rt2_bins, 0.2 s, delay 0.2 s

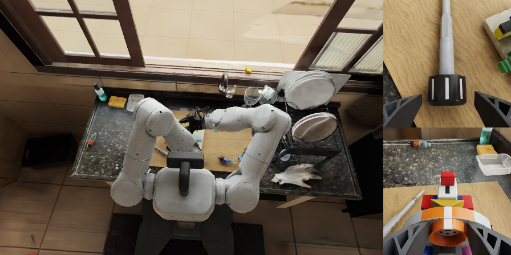R 389 60 153, 11 86 -50, 99 -13 0, 34. L 240 87 57, 22 35 -91, 86 -52 1, 62. Camera -178 -25 1209, 47 2 -88, 6 -100 1

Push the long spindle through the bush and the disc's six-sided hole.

0 128 128 128 128 128 128 255 128 129 126 128 128 128 77
